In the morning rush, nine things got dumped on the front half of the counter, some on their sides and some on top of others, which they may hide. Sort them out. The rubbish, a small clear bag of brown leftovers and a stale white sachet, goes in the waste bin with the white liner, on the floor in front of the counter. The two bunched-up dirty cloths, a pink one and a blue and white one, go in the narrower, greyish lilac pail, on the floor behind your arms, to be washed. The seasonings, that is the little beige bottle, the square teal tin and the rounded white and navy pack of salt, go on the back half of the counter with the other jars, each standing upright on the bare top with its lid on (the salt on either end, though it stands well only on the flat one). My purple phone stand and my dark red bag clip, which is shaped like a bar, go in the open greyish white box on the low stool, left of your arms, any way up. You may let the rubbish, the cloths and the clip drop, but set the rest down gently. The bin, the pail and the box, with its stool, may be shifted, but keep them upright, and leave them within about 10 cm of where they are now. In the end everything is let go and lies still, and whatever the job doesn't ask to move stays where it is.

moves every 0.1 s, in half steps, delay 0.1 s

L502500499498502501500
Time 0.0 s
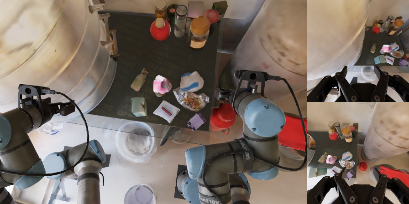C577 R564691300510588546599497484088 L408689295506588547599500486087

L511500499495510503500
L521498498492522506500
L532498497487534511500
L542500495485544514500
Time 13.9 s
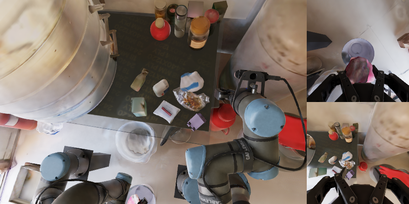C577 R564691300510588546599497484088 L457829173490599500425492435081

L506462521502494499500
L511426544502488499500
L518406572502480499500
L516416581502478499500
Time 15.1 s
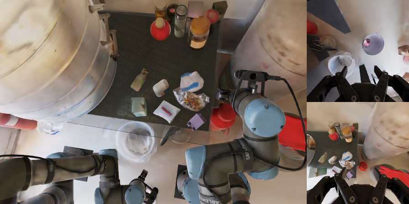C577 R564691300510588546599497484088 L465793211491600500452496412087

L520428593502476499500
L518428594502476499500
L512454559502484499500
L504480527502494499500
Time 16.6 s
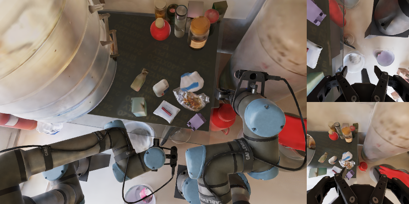C577 R564691300510588546599497484088 L496772253498600503504503400087

L664476724508420485500
L650484741506420486500
L625492746506420486500
L599502739505424484500
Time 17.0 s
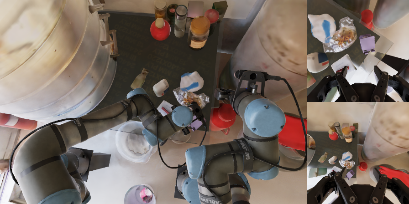C577 R564691300510588546599497484088 L524769296505600508553504416087

L573508718504432485500
L552510689503444487500
L532510645503458492500
L516508590502474495500
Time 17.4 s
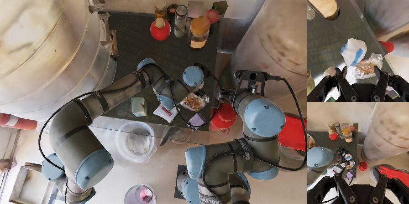C577 R564691300510588546599497484088 L535770328509599513579501439087

L506504539501488497500
L500500509
hold
hold
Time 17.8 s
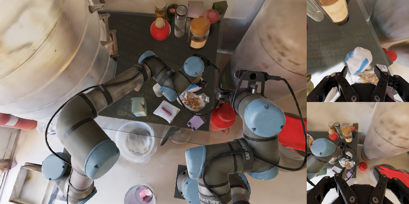C577 R564691300510588546599497484088 L536771337509599514584500446087

hold
L504510507
L504520513
L504522516
L503524510
L504526507
L504534504
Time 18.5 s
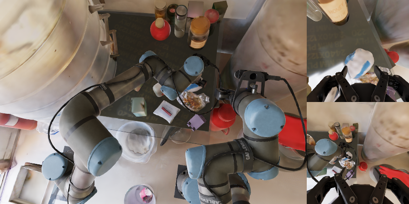C577 R564691300510588546599497484088 L537775339510598514584500446087

L503534505
L501524502
L502524504
L502528504
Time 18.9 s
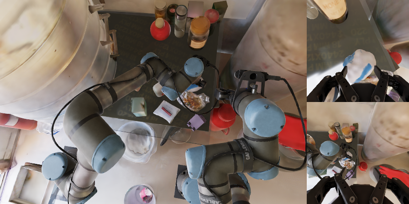C577 R564691300510588546599497484088 L537780340510598515584500446087

L503536505
L502534504
L501524502
L501514502500500500460
